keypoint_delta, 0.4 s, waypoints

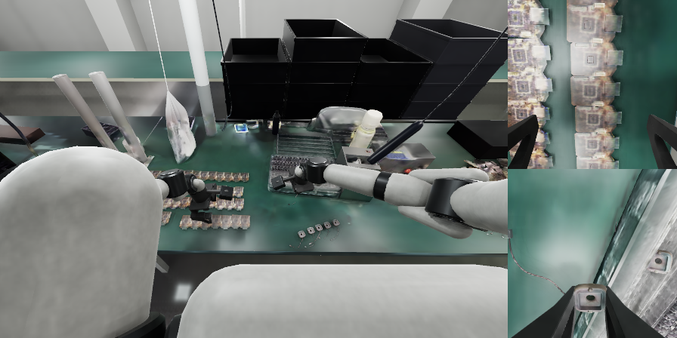R 174 614 478, 2 98 20, -20 -19 96, 22. L -157 609 377, 21 98 0, -2 0 -100, 89. Base. Camera 694, 0 72 69, 100 0 0

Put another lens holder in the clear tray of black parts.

R503502533499497520505498500 L500500500500500500500500500 B500500500
